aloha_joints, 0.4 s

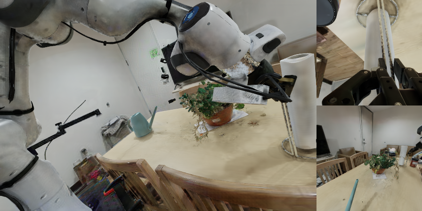R joints -18 30 -10 -109 71 165 -81, 633 -361 211, 58 -11 -81, 20 98 1, 17. Camera 159 -549 426, 47 85 -22, 75 -52 -40
[-0.318, 0.521, -0.178, -1.910, 1.236, 2.882, -1.414, 0.20]

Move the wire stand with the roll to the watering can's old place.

[-0.340, 0.534, -0.151, -1.900, 1.296, 2.904, -1.479, 0.06]
